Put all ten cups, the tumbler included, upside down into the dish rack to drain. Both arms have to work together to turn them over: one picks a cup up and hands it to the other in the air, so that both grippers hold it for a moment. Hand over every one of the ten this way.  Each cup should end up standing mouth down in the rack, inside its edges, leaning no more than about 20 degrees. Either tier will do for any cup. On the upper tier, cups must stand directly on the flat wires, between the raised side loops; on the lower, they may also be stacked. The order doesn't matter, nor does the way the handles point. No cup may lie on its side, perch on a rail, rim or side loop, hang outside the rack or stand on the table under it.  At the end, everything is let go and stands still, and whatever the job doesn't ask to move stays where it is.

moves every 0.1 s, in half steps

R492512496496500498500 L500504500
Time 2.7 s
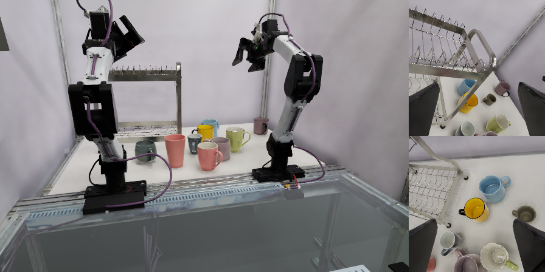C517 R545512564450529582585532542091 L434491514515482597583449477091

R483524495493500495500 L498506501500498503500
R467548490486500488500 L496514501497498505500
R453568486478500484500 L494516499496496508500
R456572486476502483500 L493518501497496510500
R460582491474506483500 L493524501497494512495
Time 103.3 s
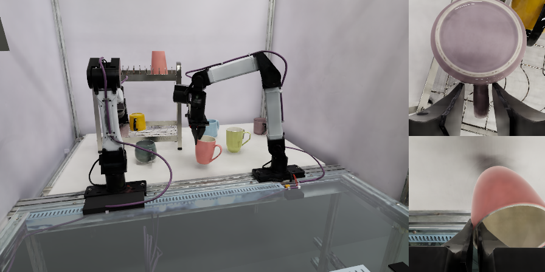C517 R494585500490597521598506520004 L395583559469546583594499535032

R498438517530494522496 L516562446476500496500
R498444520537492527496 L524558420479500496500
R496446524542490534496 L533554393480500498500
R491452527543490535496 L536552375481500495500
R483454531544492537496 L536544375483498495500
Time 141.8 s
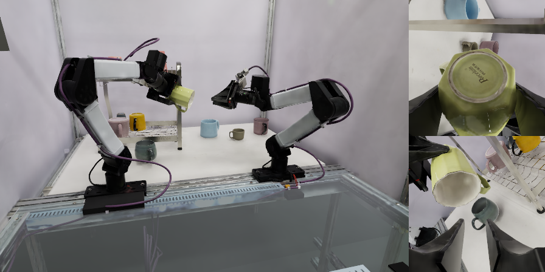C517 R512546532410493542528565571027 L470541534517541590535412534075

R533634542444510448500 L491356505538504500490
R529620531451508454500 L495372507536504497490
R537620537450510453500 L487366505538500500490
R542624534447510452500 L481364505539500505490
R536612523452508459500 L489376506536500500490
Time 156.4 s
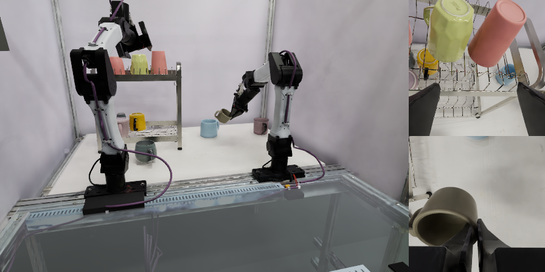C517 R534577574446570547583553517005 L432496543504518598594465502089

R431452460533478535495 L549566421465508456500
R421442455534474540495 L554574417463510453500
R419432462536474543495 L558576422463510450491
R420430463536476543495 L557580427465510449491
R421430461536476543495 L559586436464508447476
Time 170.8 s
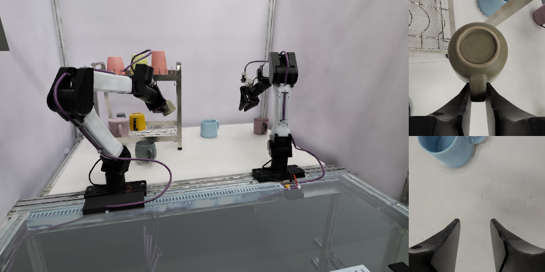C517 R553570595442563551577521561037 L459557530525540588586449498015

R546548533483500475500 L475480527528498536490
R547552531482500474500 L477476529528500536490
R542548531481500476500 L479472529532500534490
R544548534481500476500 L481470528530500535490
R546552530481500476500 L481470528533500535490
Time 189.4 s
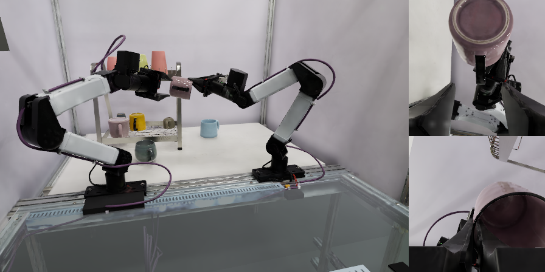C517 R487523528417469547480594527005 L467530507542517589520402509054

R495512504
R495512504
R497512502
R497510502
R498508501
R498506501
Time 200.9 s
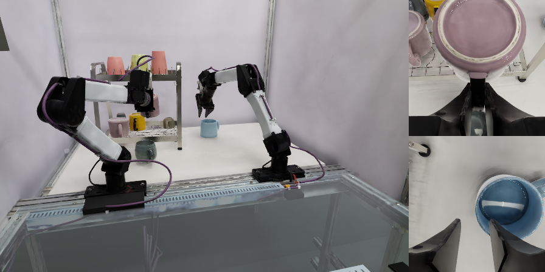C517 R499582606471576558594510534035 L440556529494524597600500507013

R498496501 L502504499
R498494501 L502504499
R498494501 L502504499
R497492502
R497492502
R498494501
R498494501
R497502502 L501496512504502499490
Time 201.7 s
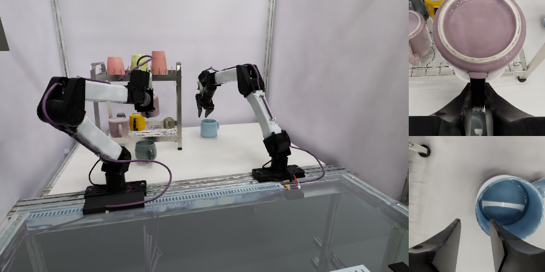C517 R498582606471576559594510534035 L440556529494524597600500507013

R498512504 L504488522510504497490
R496532508 L503496543515504496490
R496552511 L504500560519506498490
R494564515 L500512571520504500490
R494572518 L500514574520506500490
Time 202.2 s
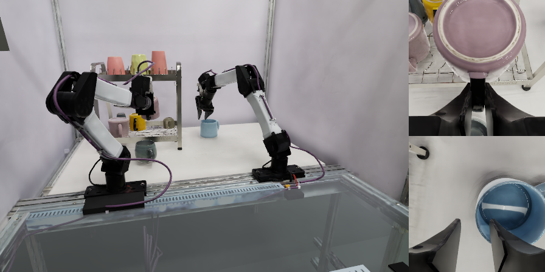C517 R498586608470574560594510534035 L438561537492522597600499508013

R492576516 L499512577522506498490
R494576515 L498506578524508499490
R496562511 L500498584524508499490
R497548510 L501494586523508500490
R498536504499500498492 L501498588520508500490
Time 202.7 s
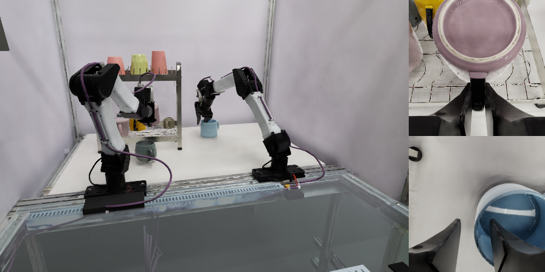C517 R496594609470574560593510534035 L436573549492522597600500509013

R500530503499500498492 L501496588517508499490
R501530502498500497493 L504472573520508500490
R504528502 L504464576519506498490
R504526502 L503466579517506499490
R506528501 L499472590512506499490
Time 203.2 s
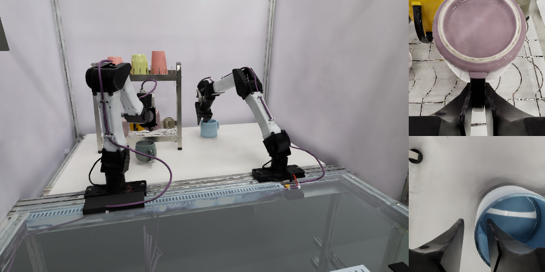C517 R496595610470574560593511534028 L435581560492524597600500508013

R504526499 L495484591507506499490
R503520498496500498472 L494484586504506499490
R502510499499500498472 L497482586504506499490
R503502500499500498482 L497486584503506500490
R503502500499500498495 L496492576498506501490
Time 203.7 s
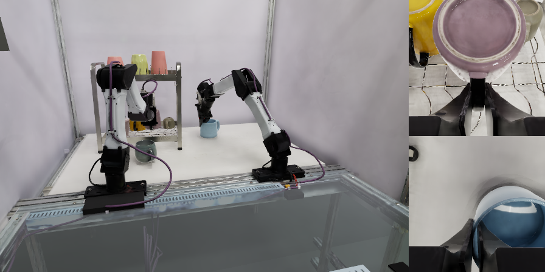C517 R496597610470575559593511534005 L433583574492525596600499509013

R504502499499500498495 L499494557498506501490
R502502499499500498495 L496500547493506501490
R502502499 L497500538492506499490
L495500539490506500490
R503502500 L496498531492506499490
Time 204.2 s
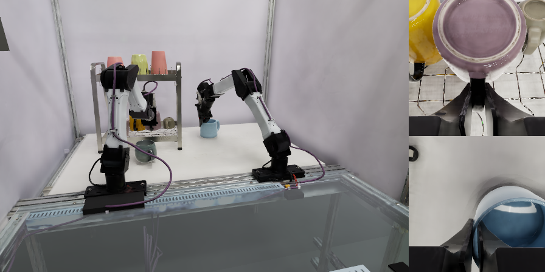C517 R496597610470575559593511534005 L431586581492531595600499509013

L498498527489506499490
L500500523483504498490
L501498524483504498490
L506492523478504497490
L509492518475504497490
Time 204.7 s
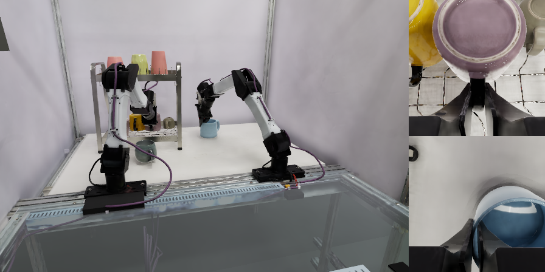C517 R496597610470575559593511534005 L431588584492541591600501508013

L511494514475504497490
L513496507479504496490
L511502501483504495490
L510504500489504496490
L510500503493504495490
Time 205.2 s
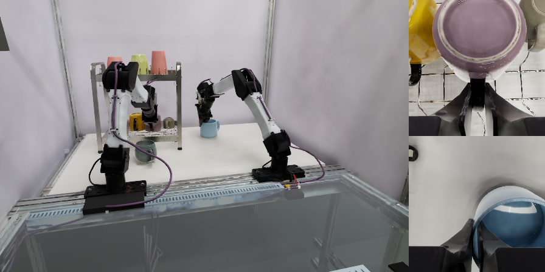C517 R496597610470575559593511534005 L431588584492550586600502508013

L512492509
L510490510
L510492510
L508492507
L504494505
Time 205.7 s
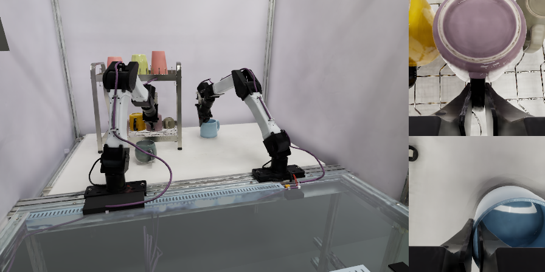C517 R496597610470575559593511534005 L432588584494552585600500507013

L501494504
L500494503
L500494503
L498496501
L498496501
L498496501
L498496501
L498496501
L498496501
L498496501
L500496503
L500496503
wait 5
R498472504504502505495 L500510497496500501517
R496442511507502509495 L500522490491500502517
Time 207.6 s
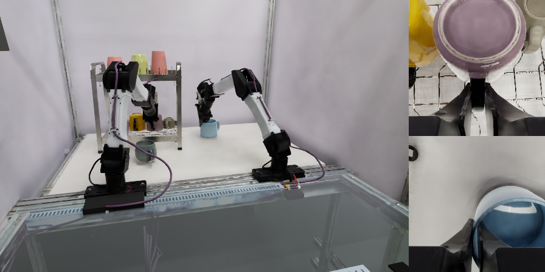C517 R496597610470575559593510534005 L433586585495550586600499506020

R491422515510502513495 L500530487488500501516
R488394514510502520495 L497552474481500502500
R483364521513504530495 L497566467476500501500
R477336526517504538495 L496570462474500503500
R475342530521506537495 L499570463474500503500
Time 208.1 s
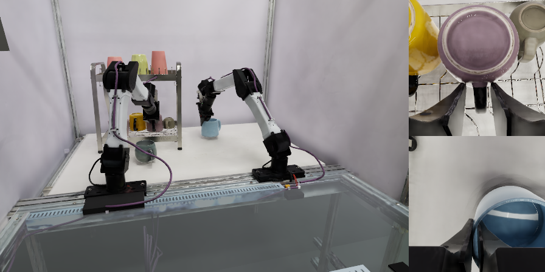C517 R498594608470579554593513533005 L433584587495548588600499506029

R473354531524504534495 L499570463474500503500
R473354508512506541495 L498564456478500502500
R475360504512506539495 L495564455478500502500
R475358510514506537495 L495564455478500502500
R475356520523506533495 L495564455477500503500
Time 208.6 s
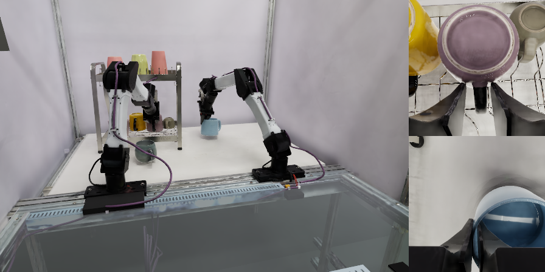C517 R498593606467581549593519530005 L433585587495547588600499506029

R474354525527504532495 L498564456477500503500
R474356528529504531495 L498564456477500503500
R474358528529504531495 L496558460477500503500
R476344511518506539495 L496532462487498503500
R479348489505508545495 L499512450497498502500
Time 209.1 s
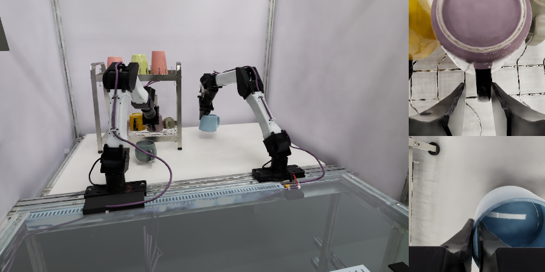C517 R496583607462576552592527529005 L432592582495553584600500507029

R485370468489508547495 L502500438504498502500
R490406449472508542495 L505486425511498501500
R491438436461506538495 L510472429518500501500
R490464445467504529495 L511470453518500501500
R488464443465502527495 L511476453516500500500
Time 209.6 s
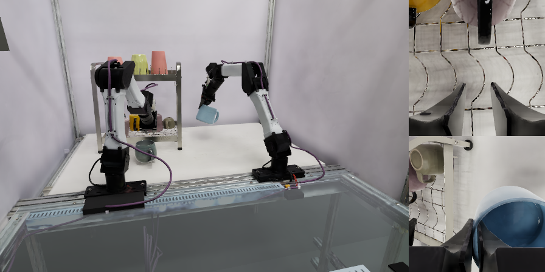C517 R495570601450574544586548517005 L433593566494552585600501507029

R489452440465502530495 L510480449511498501500
R490448449471502528495 L510490449506498501500
R491438443468504530495 L512482440
R489432437465504533495 L512472440506498498500
R488440446471502528495 L508484448
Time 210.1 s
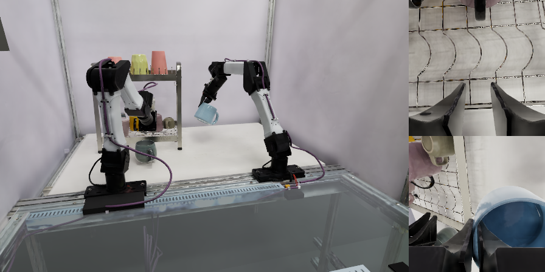C517 R495566594443575533580560503005 L434589554494548588600501506029

R489442440465502530495 L510482441
R489444435459504529495 L511486436499496498500
R490442426451504531495 L521492420495496494500
R493440419446506532495 L530486415497496490500
R491436418445506533495 L544478427500496484500
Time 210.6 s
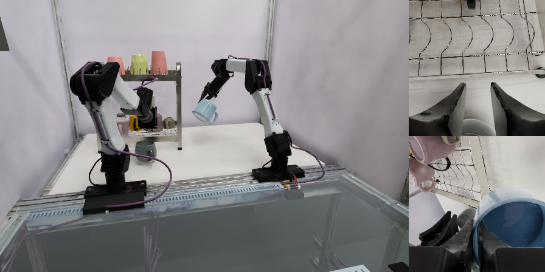C517 R495561586436574521573567485005 L439581543496543590600497506029

R490436416443506532495 L553480435501496482500
R492446428451502528495 L541496452498494484500
R492454428449502525495 L542496459498494484500
R493458429449502525495 L543494461499494483500
R493458432450502524495 L544494463499494483500
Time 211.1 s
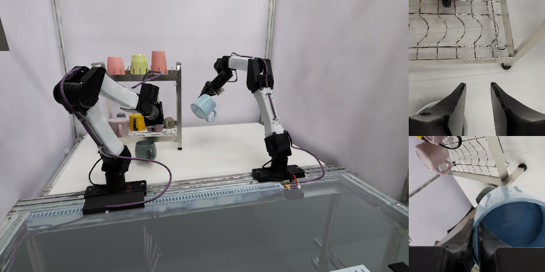C517 R495555579430571510565569467005 L450574534503537593599485503029

R493454429449502525495 L550482463504496479500
R494452424443502524495 L550478466506494478500
R495460425444502523495 L547482469505494481500
R496462424440502521495 L548476467507494479500
R496462424439504523495 L547470469508494478500
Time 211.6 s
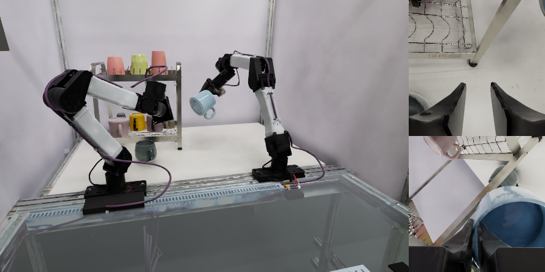C517 R495550573425567502558566453005 L462567528510529595596471499029

R496458427439502523495 L546468471510494477500
R496456427436504522495 L549458472513494475515
R496452427434502523495 L549448475515492470515
R497456428436502522495 L546444477516492472511
R498454426432502523495 L547432479520492467512
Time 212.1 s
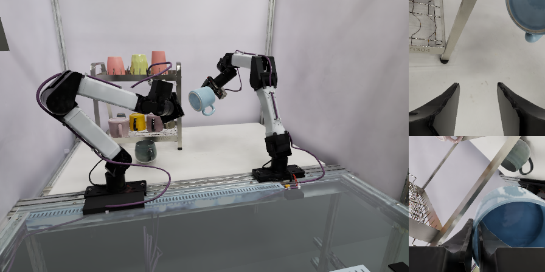C517 R495546567422562493552559438005 L473561520515520597591459494045

R498450423429504523495 L548422480522492463511
R497452428433502522495 L542424485521492466508
R498448426429502523495 L542416485522492463500
R496444424426502522495 L543412484524492459500
R496452430430502522495 L537424486520494467500
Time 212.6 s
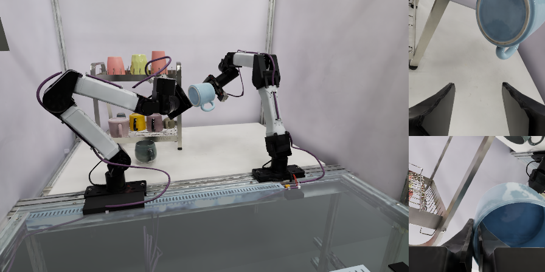C517 R496542560418556484546546424004 L482550515518504598581443488054

R496448427428502521495 L539420485522496463500
R496446430428500521496 L534420486520496464500
R495448435430500522496 L534426486518498468500
R493450437430498522496 L532434485517498474500
R495454438432498520496 L524438489516498478500
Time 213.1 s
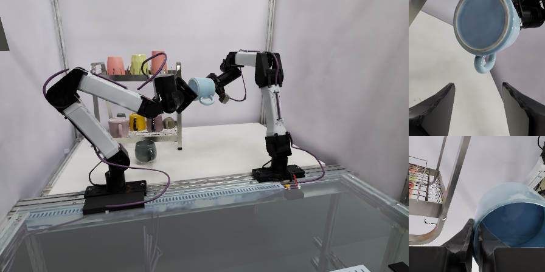C517 R496537555415549479540532414004 L488540512516490598568429482054

R493456439436496519496 L523444490515498480500
R493456442439496520496 L521450491513500485500
R492458445444494519496 L521458494511500489500
R492462451448494518496 L518468496508500494500
R493464455451492518496 L519472495508500497500
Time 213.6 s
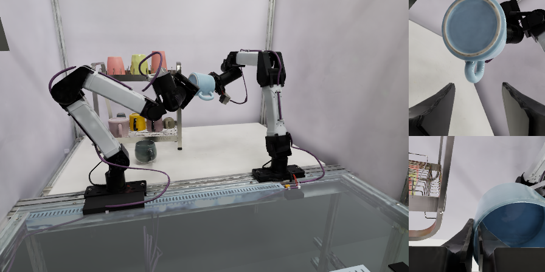C517 R496534551414544475537522410004 L489533510514482597560423477054

R493466455451492518496 L520474497506500498500
R493466452451492518496 L523474494508502497500
R495466451448494518496 L523476494508502497500
R494466454454492519496 L522480496506502501500
R494466459456492519496 L519486498
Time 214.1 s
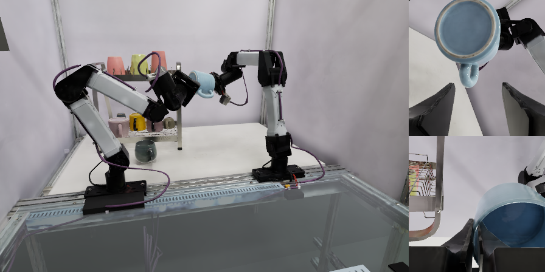C517 R496533549413542473536515408004 L490530509513478597555421474054

R493468465462492520496 L517490499502502506500
R492472468462492517496 L518494501501502507500
R494474467464490518496 L518496501501502507500
R494474464465490517496 L518496501501502507500
R495474468465490517496 L518500501501502507500
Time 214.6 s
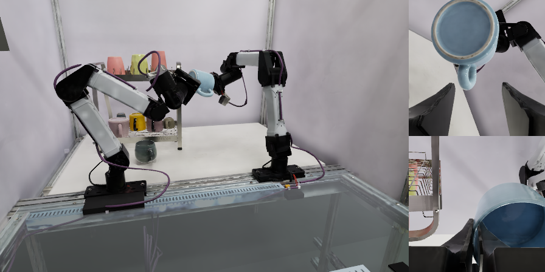C517 R495533547413539470536510407004 L491528509513477596555421474054

R497474474471492515496 L513504500499502508500
R499468483480494516496 L508506501501502507500
R501472489487496515496 L504504499
R501478494490496513496
R500484497495498509496
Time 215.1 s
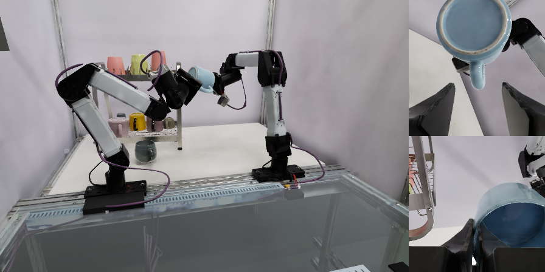C517 R495531545412532465538503407004 L492529509514477596557422474054

R500488497498498507496
R500494500
hold
hold
R500502503
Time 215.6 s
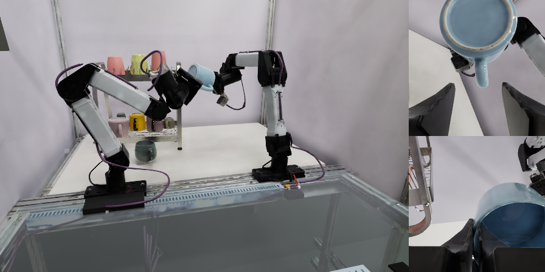C517 R495529544411529464538502408004 L493529509514477596557422473054

R500502503
R500502503 L509492508501500489500
R500502503 L518478516503500478500
L533482532502500473500
L539478540502502470500
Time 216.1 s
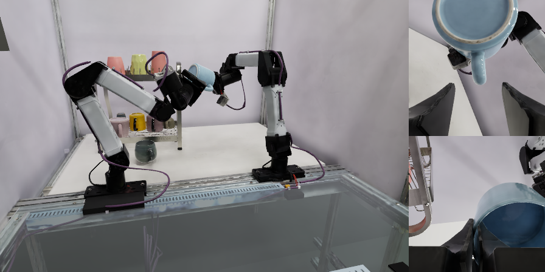C517 R495529544411529464538502408004 L497530511515477596556422473054

L531480542502500470500
L519478541501500476500
L508474537503500478500
L502470534502500480500
L501476530503500485500
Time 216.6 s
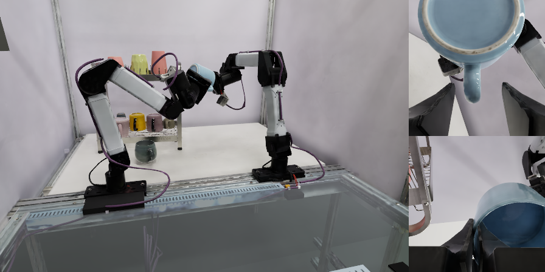C517 R495529544411529464539503408004 L501529518513476596550418472054

R500504503 L500488526500500490500
R500504503 L499494524499498496500
R500504503 L496496524
R500504503 L495494519
R500506503 L494496515499496496500
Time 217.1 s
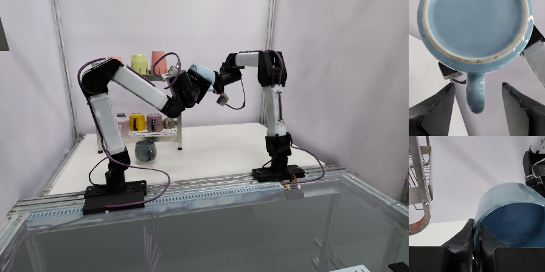C517 R495529544411529464539503408004 L502529521513476596550418473054

R500506503 L493496511
R500506503 L492494509499496496489
R500506503 L492494509499496493489
R500506503 L492494509499496493492
R500506503 L492492509499496493500
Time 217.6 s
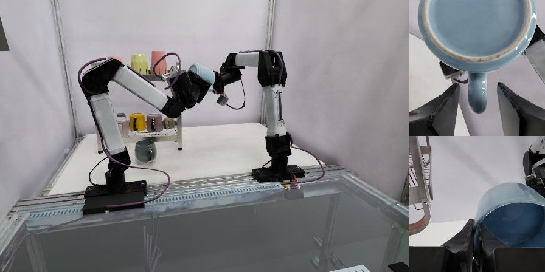C517 R495529544411529464539503408004 L502530521513476596551418473043

R500506503 L492492509499496493500
R500506503 L492492506499496493500
R500504500 L494494502499498496486
L495498497499498496486
L495500497499498498460
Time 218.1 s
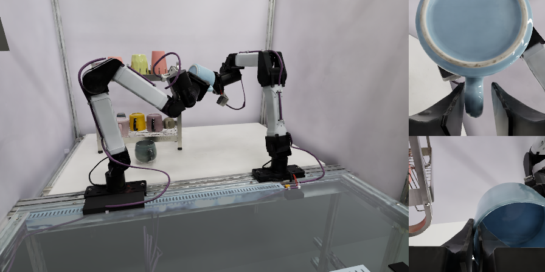C517 R495529545411529464539503408004 L502529522512476596549417473025

L495500497499498498469
L495498497499498498480
L498496497500500500485
L498496497502500499485
L499496496500500500485
L498496497
L498498497
L496496498
L498496497
L496498498
L496498498
L494498499
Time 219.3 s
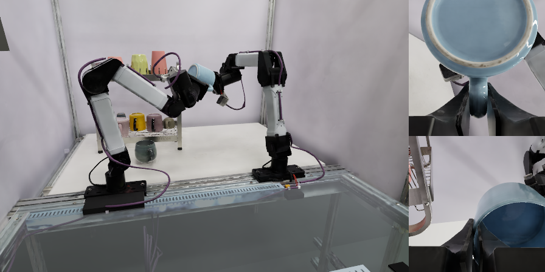C517 R495529545411529464539502408004 L501529522511477597549417474016

L496496498
L494496499
L496496501
L496496501
hold
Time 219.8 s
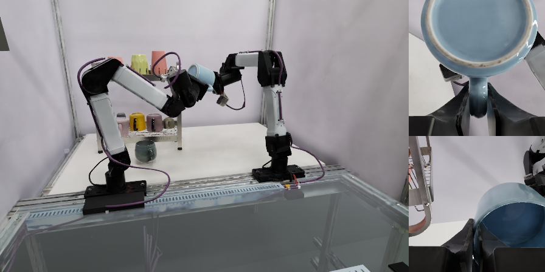C517 R495529544411529464539502408004 L501529522511477597549417475016

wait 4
R498508501 L505490496503504498490
R498512501502500496496 L509484493506508495490
R496518501503500495524 L517478489508510494490
R494522502505500493524 L523472487511514494490
R506526511509500495521 L519470488511514491490
R518526516512500499500 L516470488510514490490
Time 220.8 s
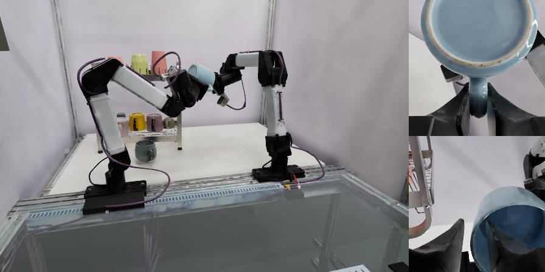C517 R495530544412531465538503408027 L501529522511477597551418475016

R542534528521498501500 L512468486510514490490
R562542537529496505500 L506466482510514490490
R557542537527496505500 L506466482510514490490
R545546513532490502500 L501464479510514490490
R534548486538484500500 L497470477508514491490
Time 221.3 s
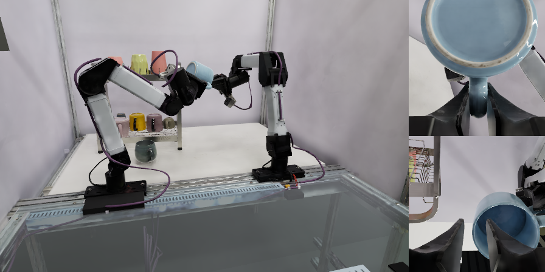C517 R505534549411533470537519409027 L499527521511476596549417474016

R524546459546478500500 L492476473508514494490
R521546443550476496500 L486480473506516498490
R517538434555476495500 L482484474505516503490
R515532438559476497500 L479486476505516509490
R510532451562474497500 L477492480505518516490
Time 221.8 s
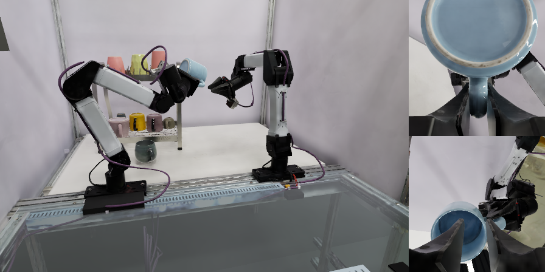C517 R509539538415543470548541422027 L492524517512476596551418474016

R508536468559472497500 L478500484504520525490
R509538483558472496500 L476508489503520530490
R511540489558472496500 L475514491500518533490
R513536487559472494500 L480518490499520534490
R514532489560470496500 L482522494500520536490
